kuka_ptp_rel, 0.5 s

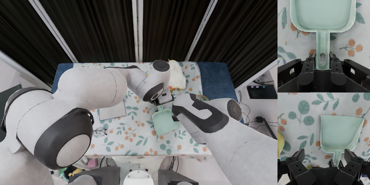R joints 3 -8 0 -163 53 159 62, 388 -224 107, 20 30 -93, -46 87 18, 82. L joints -12 35 -25 -112 13 140 71, 475 -113 39, -11 -5 -99, -36 93 0, 23. Camera 173 -44 871, 39 5 -92, 6 -100 -3

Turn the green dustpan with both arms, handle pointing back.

R: PTP_REL {A1 0.46, A2 0.62, A3 0.19, A4 -0.04, A5 0.58, A6 0.93, A7 0.85}
R: GRIP(31.7)
L: PTP_REL {A1 0.89, A2 -3.24, A3 -1.22, A4 -0.32, A5 -1.61, A6 -2.80, A7 0.74}
L: GRIP(0.2)
